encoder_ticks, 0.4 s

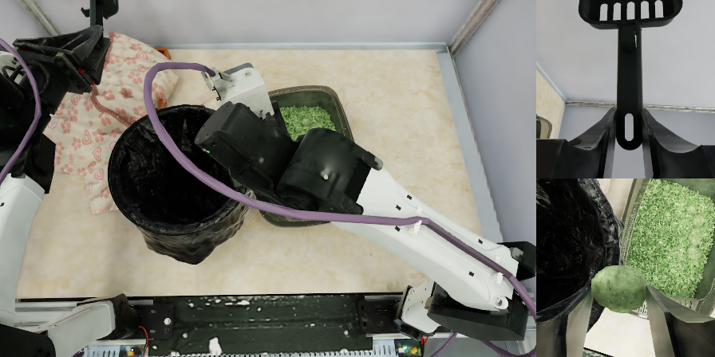R joints 62 102 119 -68 32 26, 270 16 297, 70 21 -69, 37 -93 9, 48. L joints 9 77 65 11 24 -93, 447 271 370, 97 -26 -2, 3 4 100, 21. Camera 39 3 789, 35 -2 -94, -2 -100 1
2751,3211,3397,1273,2416,2339,48,2149,2928,2789,2178,2318,994,21

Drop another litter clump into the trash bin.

2906,3327,3537,1338,2514,2386,4,2149,2928,2789,2178,2318,994,0
